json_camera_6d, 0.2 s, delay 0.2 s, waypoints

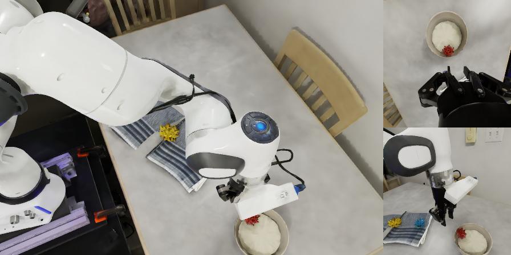R 132 188 812, 3 55 83, -95 28 -16, 45. Camera 931, 0 -52 -85
{"arm": {"position": [0.132, 0.188, 0.812], "rotation": [0.324, 0.783, -0.531, -0.946, 0.284, -0.160], "gripper": 0.045}}

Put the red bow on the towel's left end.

{"arm": {"position": [0.175, 0.225, 0.791], "rotation": [0.424, 0.769, -0.478, -0.906, 0.361, -0.223], "gripper": 0.046}}
